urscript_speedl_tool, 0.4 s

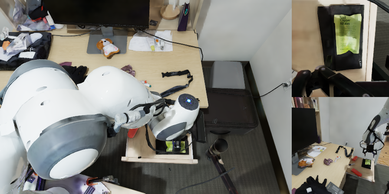R 136 886 210, 0 99 -15, -7 -15 -99, 87. Camera 928, 0 89 45, 100 0 0

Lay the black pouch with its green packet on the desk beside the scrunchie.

speedl(in_tool([0.001, 0.001, 0.038, 0.01, 0.00, -0.05]), a=5)
rq_move(0)
